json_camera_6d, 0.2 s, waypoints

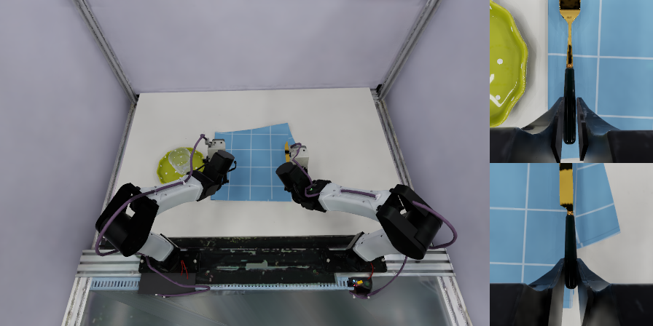R 173 53 989, 2 -40 92, 100 -4 -3, 14. L -99 38 1016, -1 -30 95, 100 -2 0, 13. Camera 955, -3 -50 -87
{"right": {"position": [0.173, 0.053, 0.989], "rotation": [-0.047, -0.918, -0.395, 0.999, -0.036, -0.035], "gripper": 0.014}, "left": {"position": [-0.099, 0.038, 1.016], "rotation": [-0.017, -0.954, -0.301, 1.000, -0.019, 0.003], "gripper": 0.013}}

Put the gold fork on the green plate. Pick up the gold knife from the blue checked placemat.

{"right": {"position": [0.172, 0.043, 0.976], "rotation": [-0.035, -0.912, -0.409, 0.999, -0.023, -0.033], "gripper": 0.000}, "left": {"position": [-0.096, 0.022, 1.000], "rotation": [-0.037, -0.942, -0.334, 0.999, -0.036, -0.008], "gripper": 0.000}}
